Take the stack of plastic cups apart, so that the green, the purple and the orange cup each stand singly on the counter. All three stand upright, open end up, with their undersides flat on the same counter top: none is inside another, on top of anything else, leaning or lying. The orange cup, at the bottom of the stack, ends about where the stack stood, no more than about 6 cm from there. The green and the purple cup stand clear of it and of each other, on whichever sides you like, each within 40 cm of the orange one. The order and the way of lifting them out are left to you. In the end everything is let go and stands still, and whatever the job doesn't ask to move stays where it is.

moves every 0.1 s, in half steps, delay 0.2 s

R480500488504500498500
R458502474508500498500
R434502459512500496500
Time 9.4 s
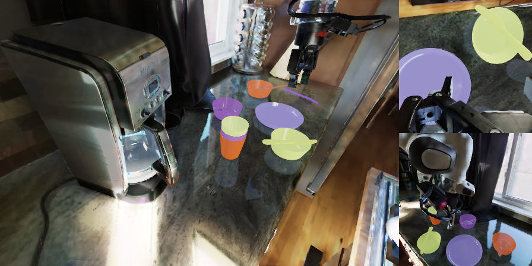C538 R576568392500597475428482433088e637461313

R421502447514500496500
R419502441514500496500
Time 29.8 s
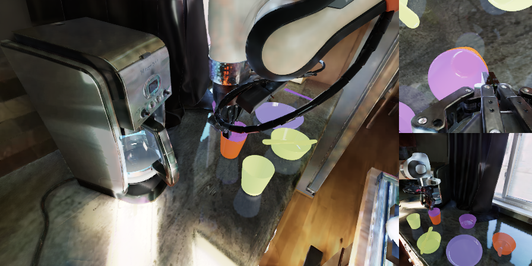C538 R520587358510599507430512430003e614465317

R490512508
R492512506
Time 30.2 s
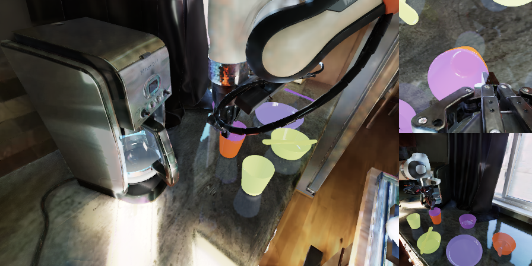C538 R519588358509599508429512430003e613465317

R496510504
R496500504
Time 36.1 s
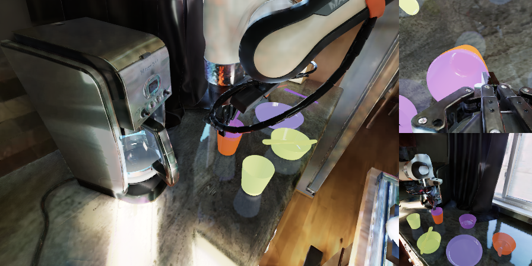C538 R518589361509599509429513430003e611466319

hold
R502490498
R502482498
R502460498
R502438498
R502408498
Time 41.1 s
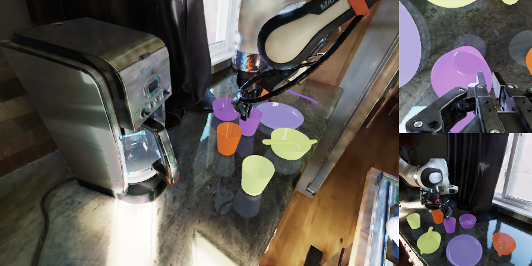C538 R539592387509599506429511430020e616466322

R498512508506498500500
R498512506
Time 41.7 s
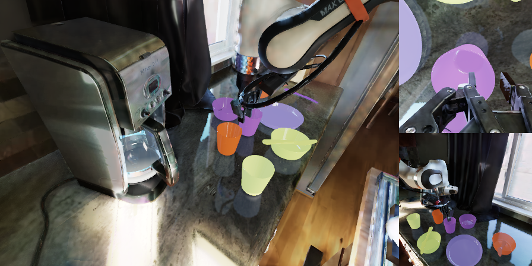C538 R539593388509599508430512429036e616466323

hold
hold
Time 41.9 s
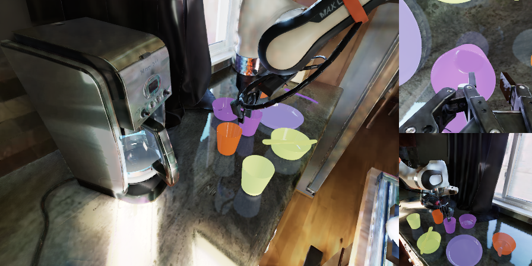C538 R539594388509599509430513430036e616466323

R500480500500500500540
R500464500500500500540
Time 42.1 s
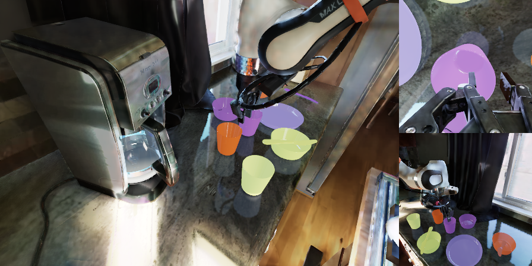C538 R539594388509599509430513430036e616466323

R500434500500500500540
R502406498500500500540
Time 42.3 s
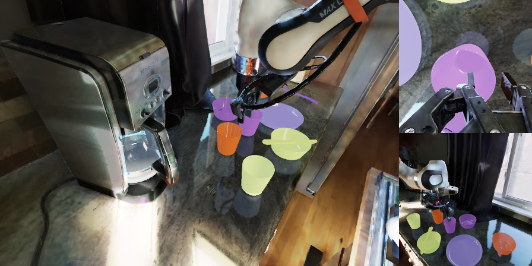C538 R539593389509599509430513430044e616466323

R504396494498500498530
R506396490498500498521
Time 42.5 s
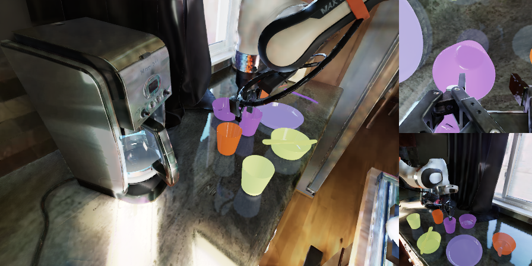C538 R538591389509599510429513430063e617465322

R506414486496498498511
R506434484
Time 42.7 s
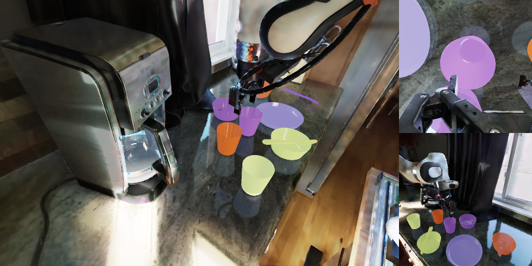C538 R538584390509599511429514431082e619464320

R506460484494498498500
R504476486494496498500
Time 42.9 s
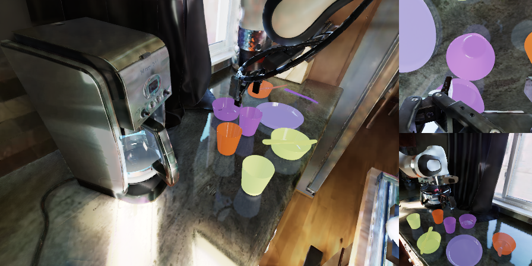C538 R538577390509599511429514431089e622463318

R502488486492496500500
R502490486492496500500
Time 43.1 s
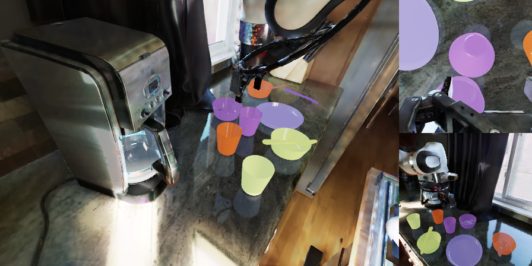C538 R538575390509599512429514432089e623463317

R502490486492496500500
R502490486492496500500
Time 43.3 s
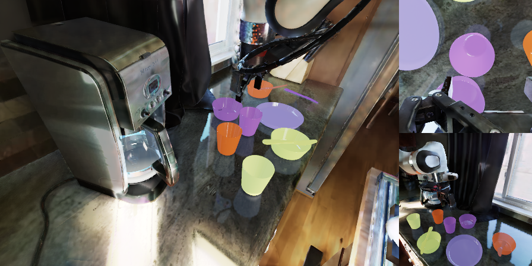C538 R538575390509599512429514432089e623463317

R500490488494496500500
R500492492
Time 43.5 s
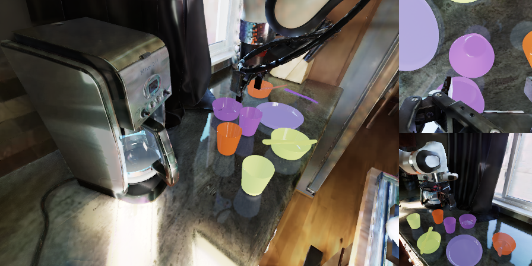C538 R539575390509599511429514431089e623463317

R500494494
R500498496
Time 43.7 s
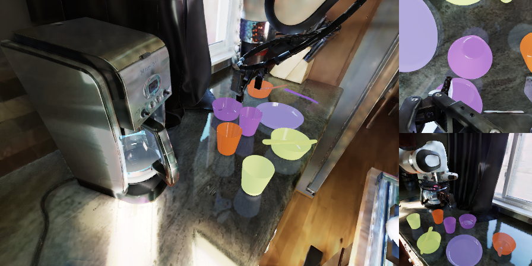C538 R539574389509599509429513430089e623463317

hold
hold
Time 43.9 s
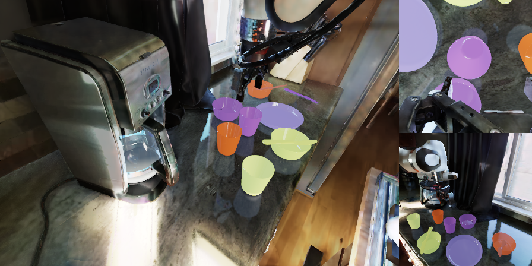C538 R539573389509599509430512430089e623463317

hold
hold
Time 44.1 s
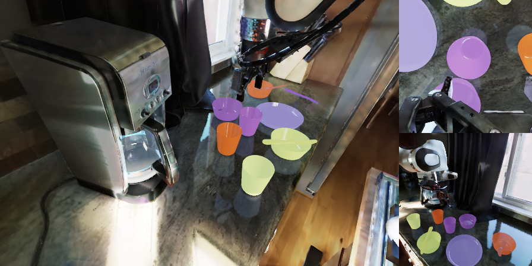C538 R539573388509599509430512430089e624463317

hold
hold
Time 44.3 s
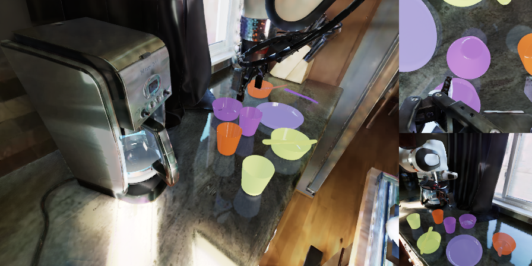C538 R538573388509599509430512430089e624463317

hold
hold
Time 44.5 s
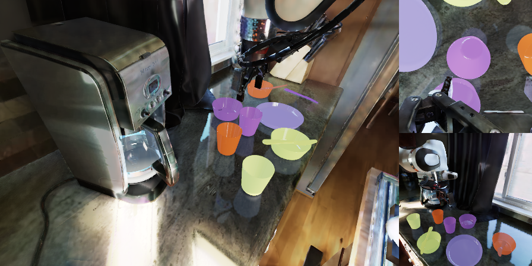C538 R538573388509599509430512430089e624463317

hold
hold
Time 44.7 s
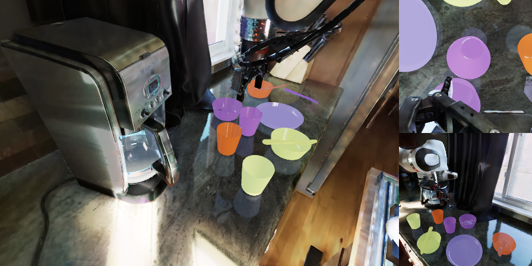C538 R538573388509599509430512430089e624463317

hold
hold
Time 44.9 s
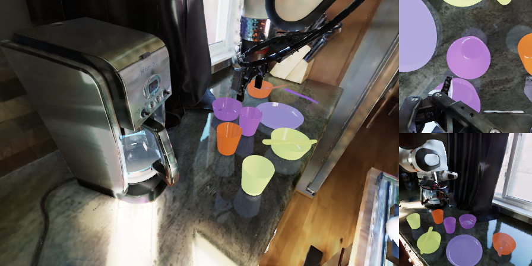C538 R538573388509599509430512430089e624463317

hold
hold
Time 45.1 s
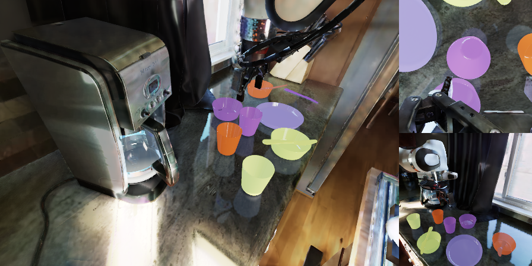C538 R539573388509599509430512430089e624463317

done
